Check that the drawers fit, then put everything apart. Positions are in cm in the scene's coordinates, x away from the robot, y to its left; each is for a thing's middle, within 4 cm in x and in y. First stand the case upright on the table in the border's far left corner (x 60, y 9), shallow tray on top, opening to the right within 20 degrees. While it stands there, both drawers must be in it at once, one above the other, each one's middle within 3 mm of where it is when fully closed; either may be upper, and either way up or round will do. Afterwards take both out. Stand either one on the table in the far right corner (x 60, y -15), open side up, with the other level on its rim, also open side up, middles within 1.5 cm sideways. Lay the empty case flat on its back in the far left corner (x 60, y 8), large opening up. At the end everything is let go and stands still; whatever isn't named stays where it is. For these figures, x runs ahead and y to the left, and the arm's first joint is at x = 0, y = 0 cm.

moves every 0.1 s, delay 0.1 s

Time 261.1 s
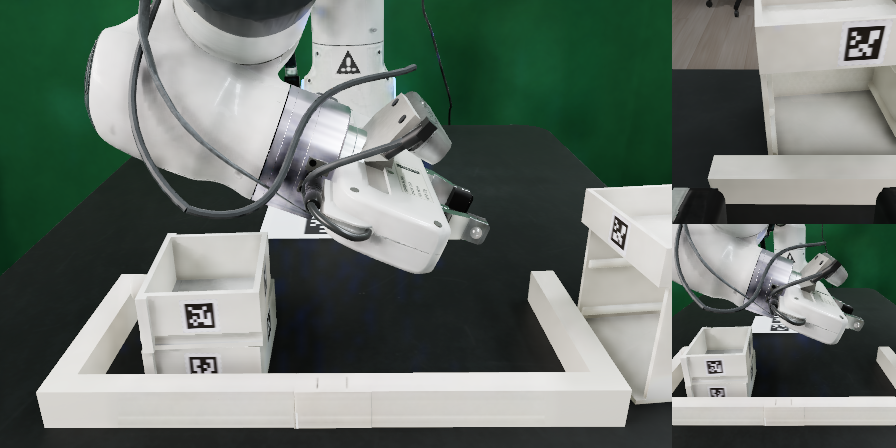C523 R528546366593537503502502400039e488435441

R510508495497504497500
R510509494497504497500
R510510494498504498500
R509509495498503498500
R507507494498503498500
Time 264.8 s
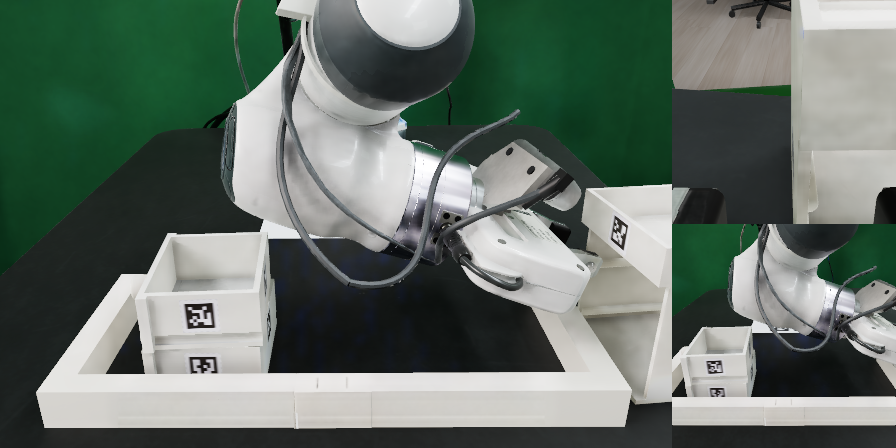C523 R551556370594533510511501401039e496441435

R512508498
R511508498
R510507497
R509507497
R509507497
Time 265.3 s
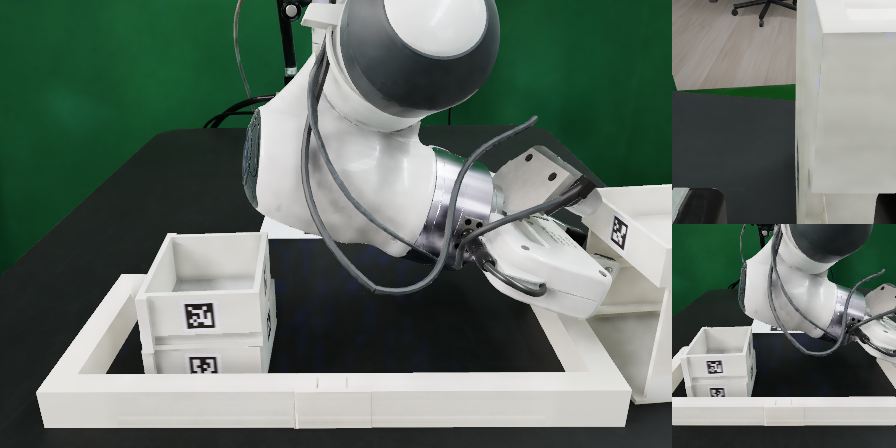C523 R555557371594534511511501401039e497442435

R508506497
R506506497
R505505497
R503505497
R502504497
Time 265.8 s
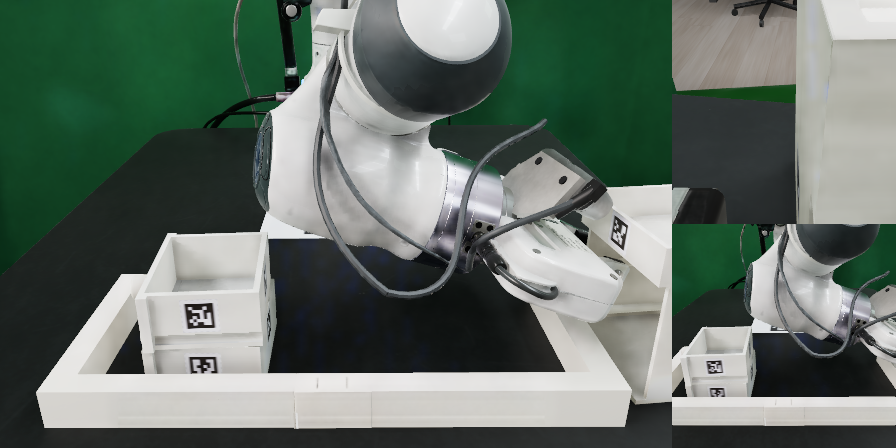C523 R556558371594534511512501401039e498443434

R502504497
R502504497
R501503498
hold
hold
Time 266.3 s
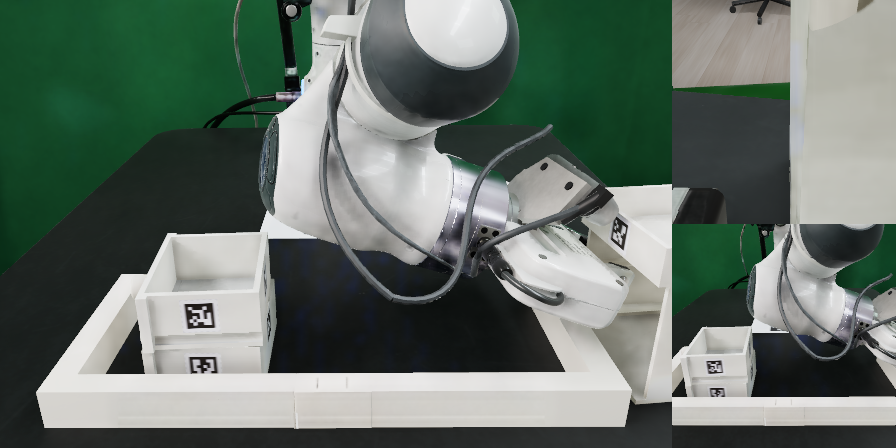C523 R557559370593534511511500401039e498443434

R498498499
R498498500
R499498500
hold
hold
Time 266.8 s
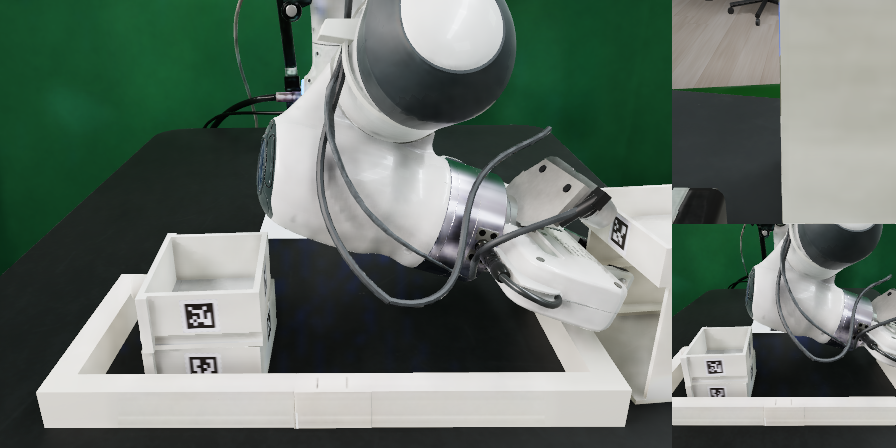C523 R557559370594534510511500401039e497444434

hold
hold
hold
R500500502500500501461
R500500502500500501461
R500500502500500501476
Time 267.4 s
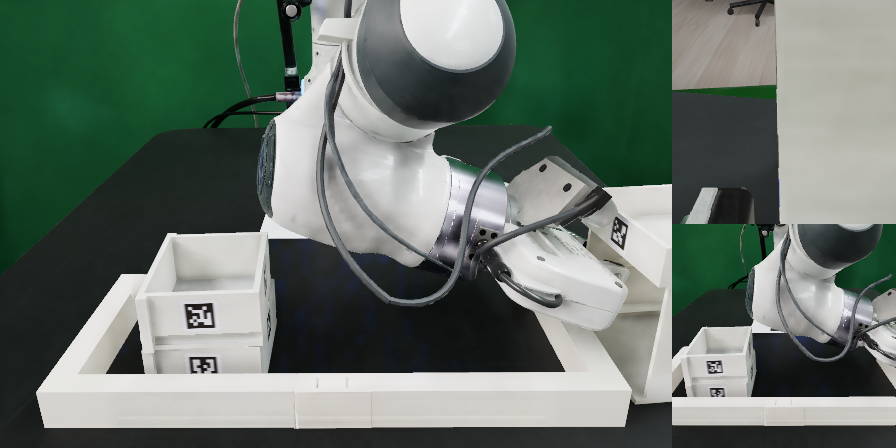C523 R557559370594534510511500401008e497444434

R500500502500500501493
R500500502500500501492
R500500502500500501492
hold
hold
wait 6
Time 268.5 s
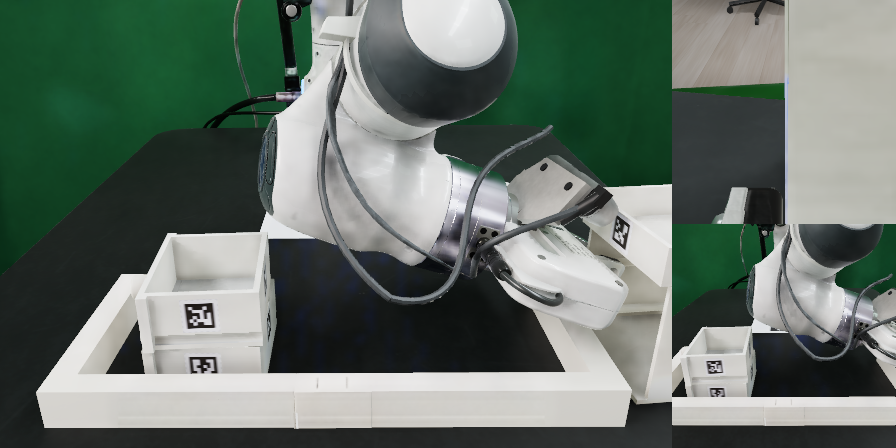C523 R557559370593534510511500401008e497443434

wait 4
R500497500
R500494500
R501486500
R501477500500499500492
R499466498500497501492
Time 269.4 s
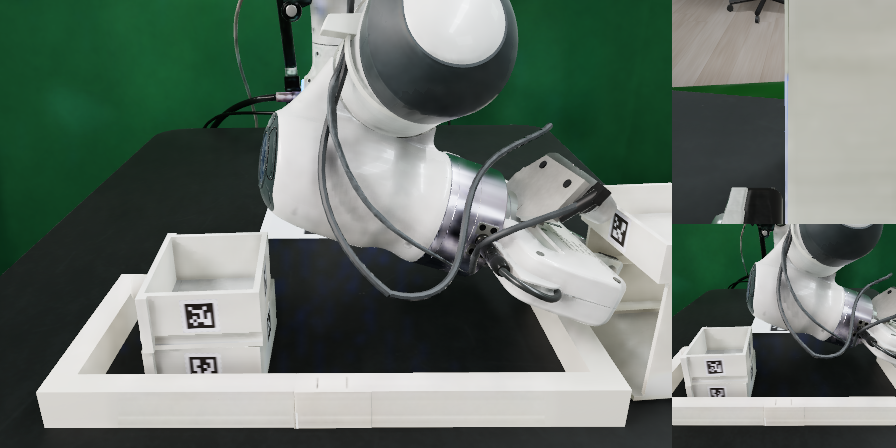C523 R557558371593535510511500401008e498441435

R498456496500495503492
R494452496500491507492
R491452498500487511492
R486459498499483515492
R483465498498482517492
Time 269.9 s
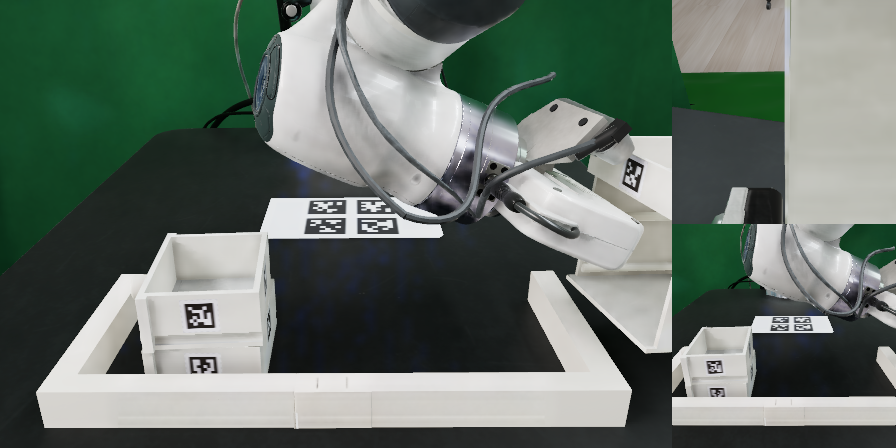C523 R555546370588544516519498402008e500434440

R481472497497481518492
R481476494496480518492
R481479492495480518492
R481481490495481518492
R481483489494481518492
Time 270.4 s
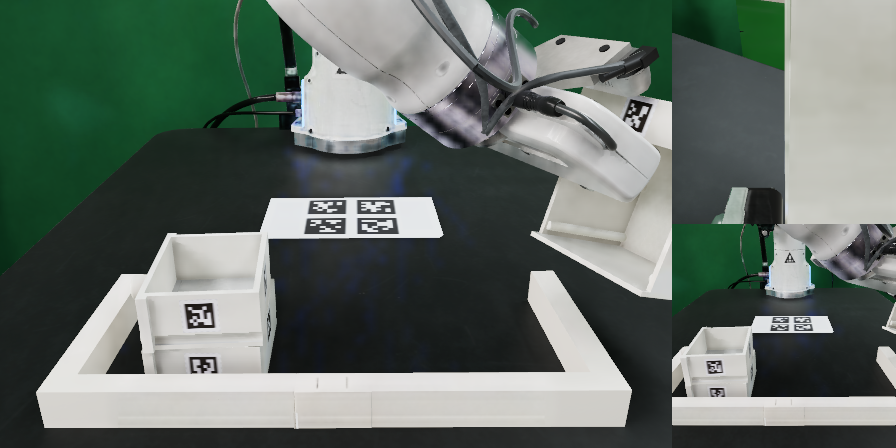C523 R548539370570564530541497409008e504427445

R480484489493481518492
R479485488492481518492
R479486488492481518492
R479488487490481518492
R479490486489481517492
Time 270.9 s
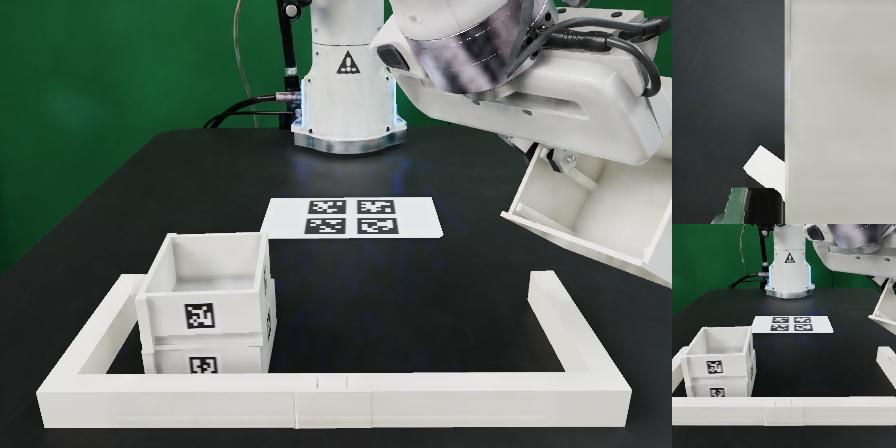C523 R541536369547581535562498421008e507424448

R478491486487481517492
R477492487486481516492
R477494488485481515492
R476495491485481515492
R476496493485480514492
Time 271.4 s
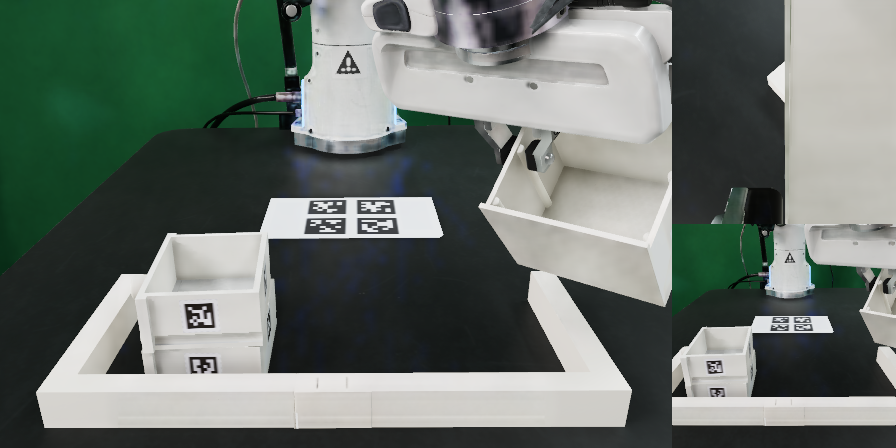C523 R534535364522594526579498439008e510421451

R476496494485480513492
R476496495484480512492
R476497495483481512492
R476498495483481511492
R477499495482481511492
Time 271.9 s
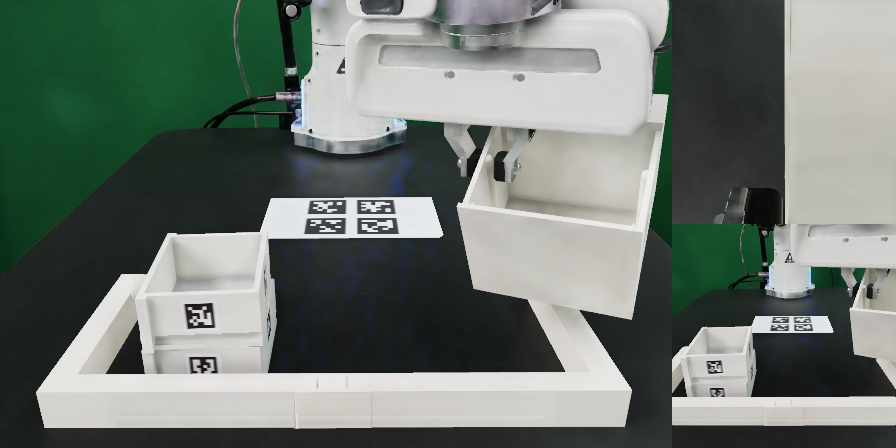C523 R526537362506600507591497460008e511418454

R477501494482481510492
R478502494482481509492
R478504494482481508492
R479506493482481507492
R480509493483482506492
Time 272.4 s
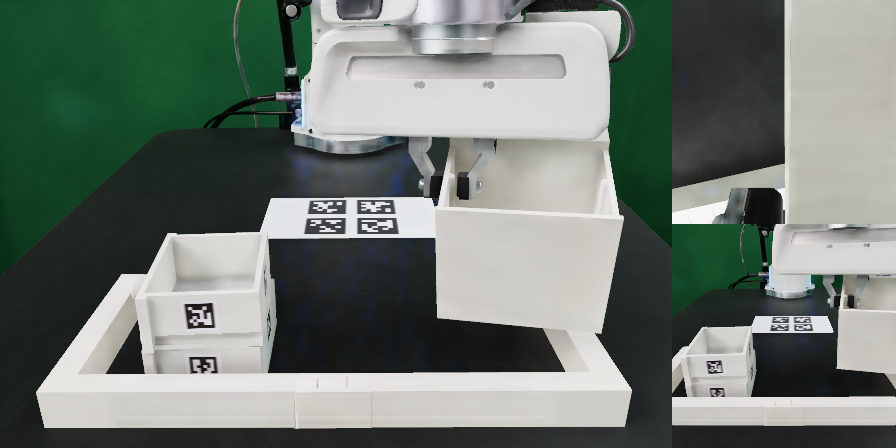C523 R520540360500599485598497480008e511417456

R482513493484483505492
R484518492488486504492
R486523491490489503492
R489520490494492502492
R493520489497495502492
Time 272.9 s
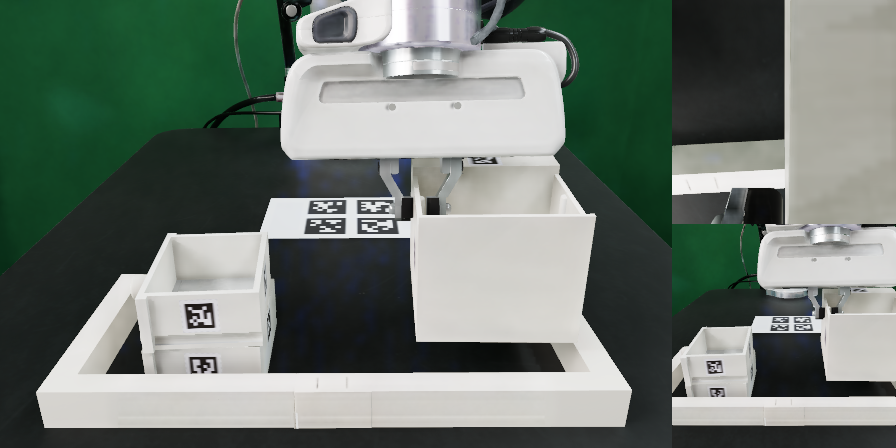C523 R515546361500595468600498495008e510419454

R496518489498496502492
R498516488499497501492
R497514488499497501492
R497514487
R497513487
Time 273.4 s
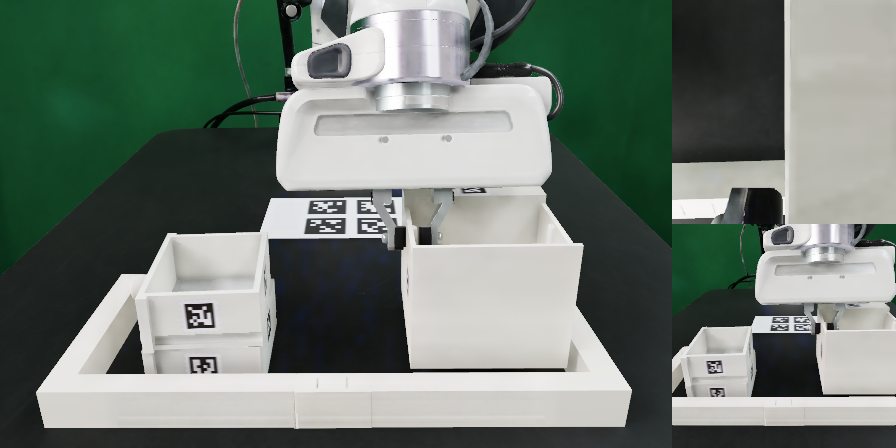C523 R515551361500594467600499497008e510422450

R497510486
R497509485
R497509485
R497509484
R497509484
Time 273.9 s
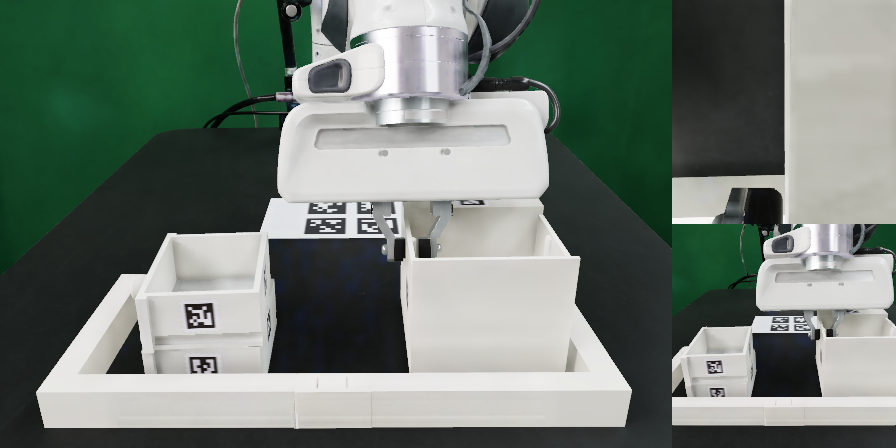C523 R515553362500594467600499497008e510423449

R497507484
R497506483
R497504483
R497504483
R497504484
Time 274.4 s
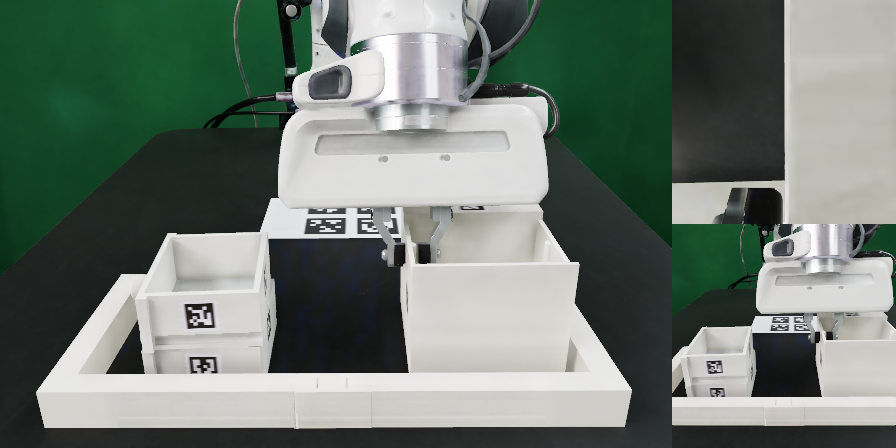C523 R515554361500594466600499498008e509424448

R497504486
R498503489
R499502493
R501502498
R502502501
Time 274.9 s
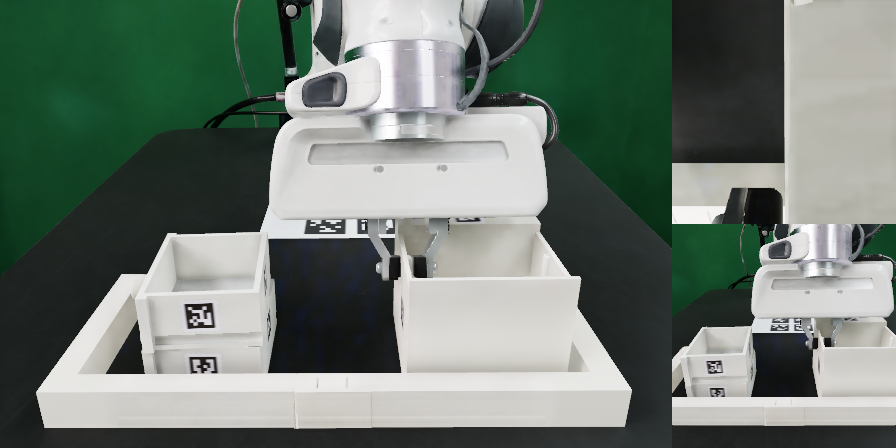C523 R514555357500594466600500500008e509426446

R502502503
R502502503
R502502503
R502502503
R502502503
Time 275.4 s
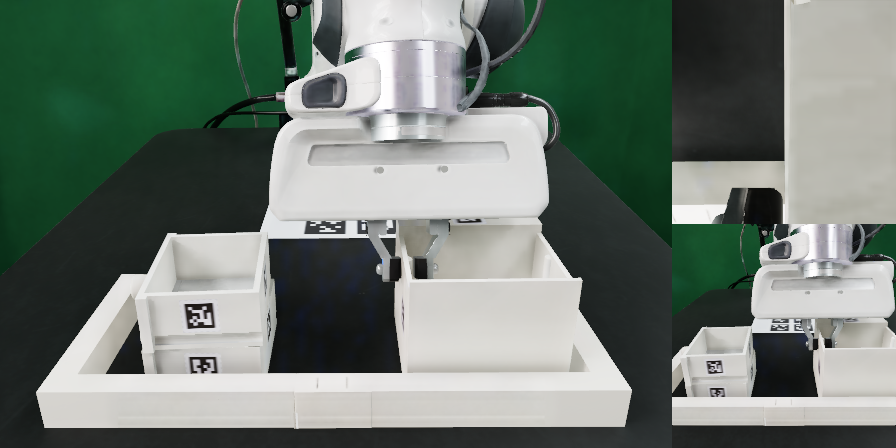C523 R514555357500594466600500499008e509426446

R502502503
R501502503
R501502503
R501502503501500500524
R501502503501500500524
R501500502500500500517
R498496498
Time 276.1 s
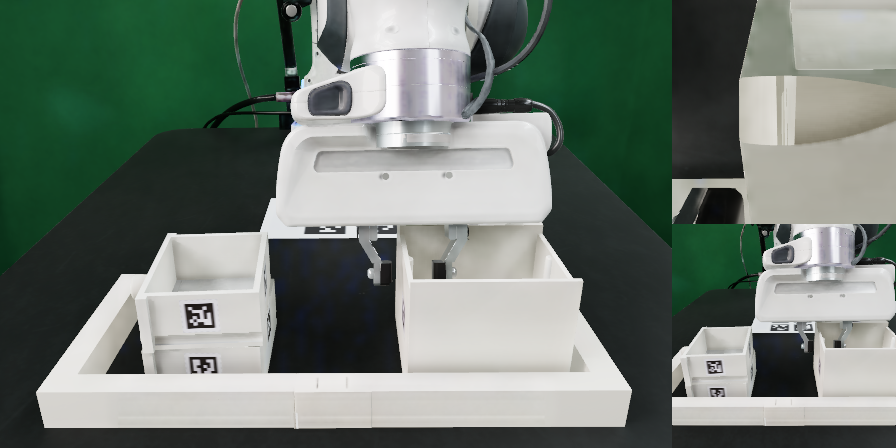C523 R515557359500595468600499499031e509427446

R496493497
R496492497
R496493497
R497494498
R498495499
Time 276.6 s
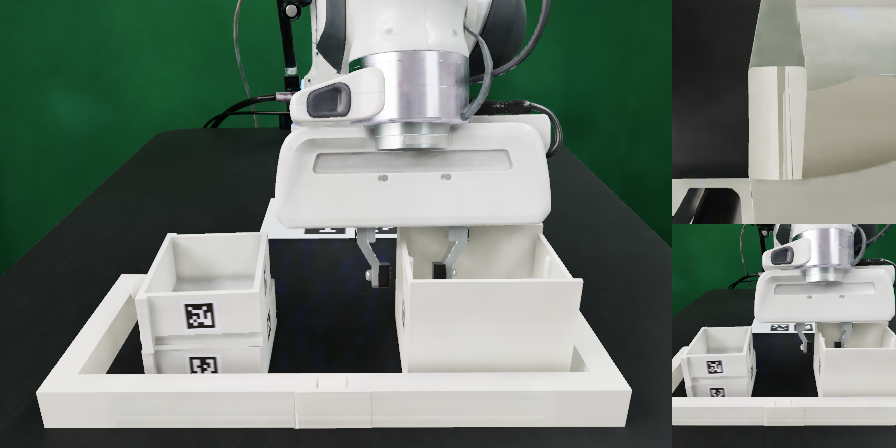C523 R514556358500594467600499499031e509427445

R500496500
R500497501
R501499502
R501500502
R500501503
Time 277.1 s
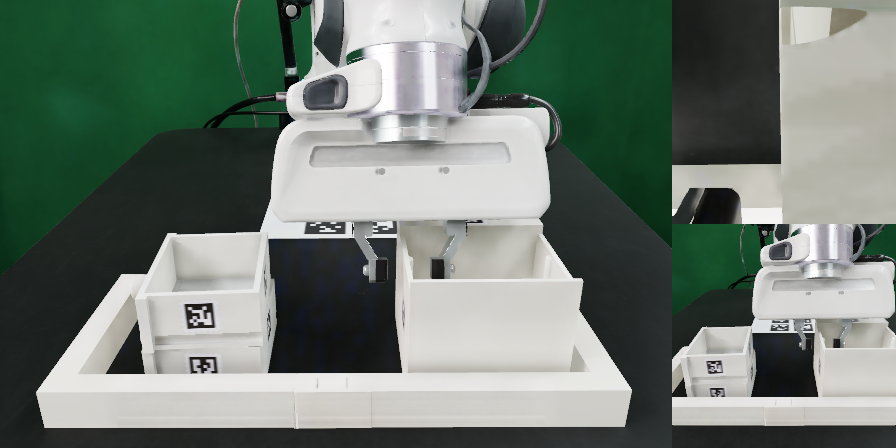C523 R514555357500594466600499499031e509426446

R500501503
R500501503
R500501503
R500500502
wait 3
R501497502
R501494503
R501488505
R500482506
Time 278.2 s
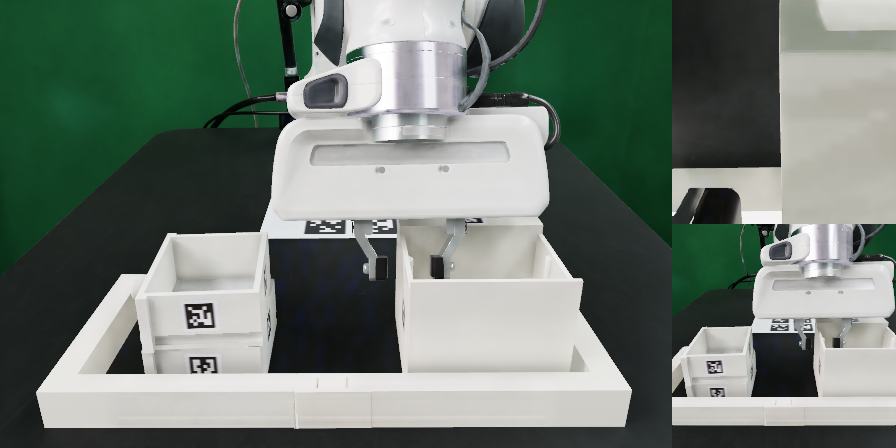C523 R514554358500594466600499499031e509425447

R500472508
R500464510
R500457511
R501453512
R501457512
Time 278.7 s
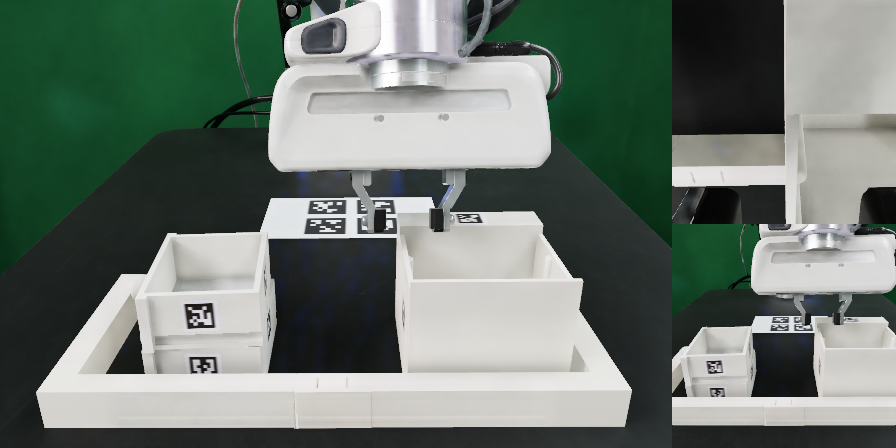C523 R514541360500594466600500499031e508417456

R502462510
R502472508
R502481505
R502490503
R502496501
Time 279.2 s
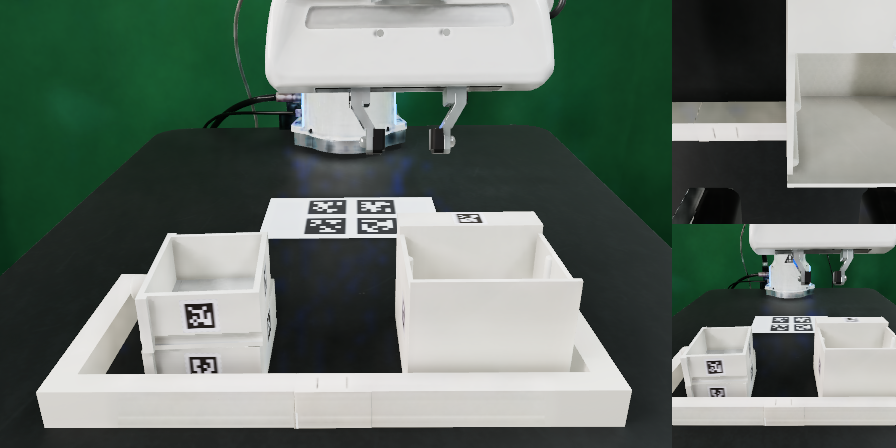C523 R514531363499594466600500499031e507411464

hold
R502501498
R502500498
R501500498
R500500497
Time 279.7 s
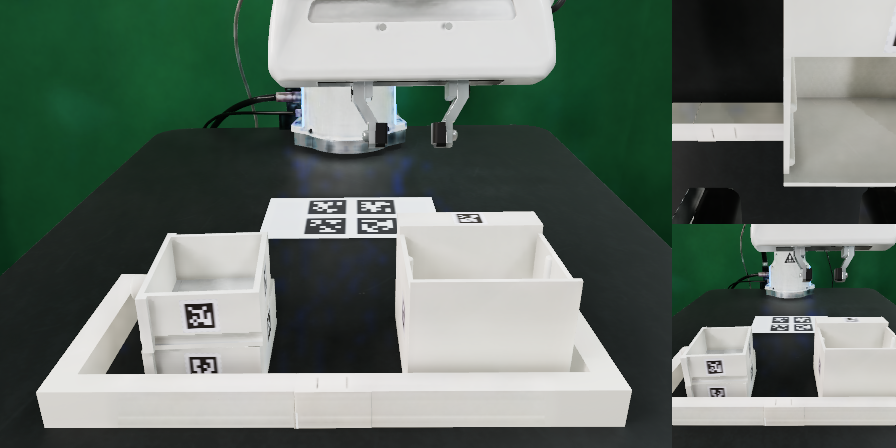C523 R514531364500594466600500500031e507411465

R499500497
R499500497
R499500497
R500500497
R500500497
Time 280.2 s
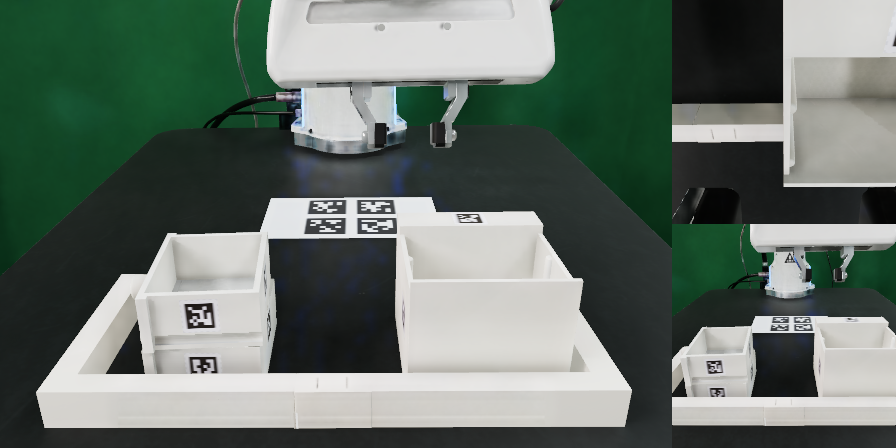C523 R514531363500594466600500499031e507411465

R501500498
R501500498
hold
hold
hold
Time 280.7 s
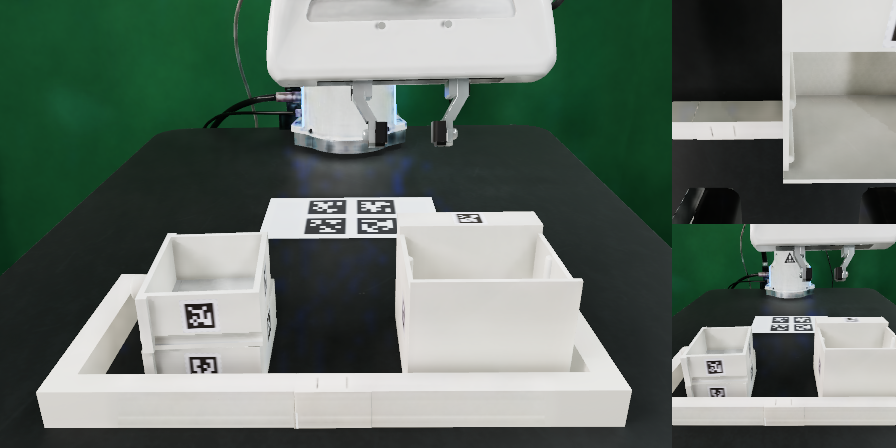C523 R514531363500594466600500499031e507411465

hold
hold
hold
hold
hold
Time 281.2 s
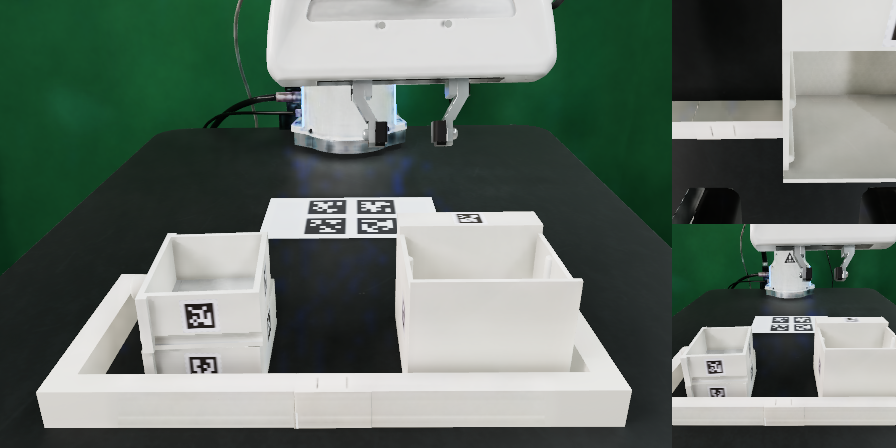C523 R514531363500594466600500499031e507411465

hold
hold
hold
hold
hold
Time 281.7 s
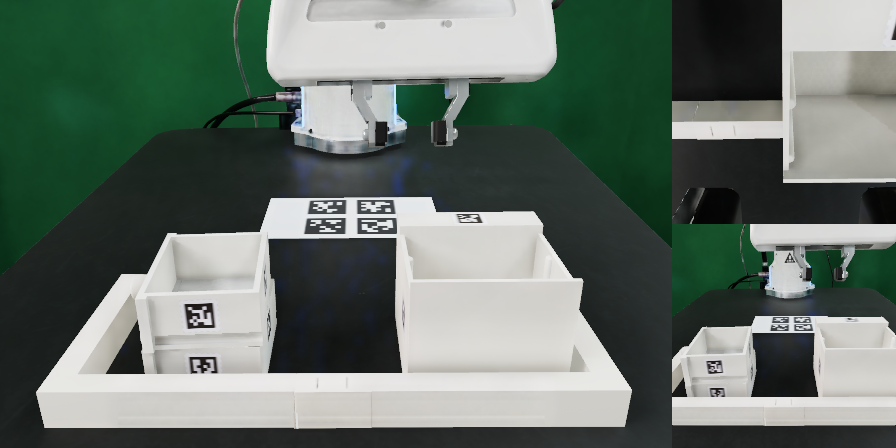C523 R514531363500594466600500499031e507411465

done
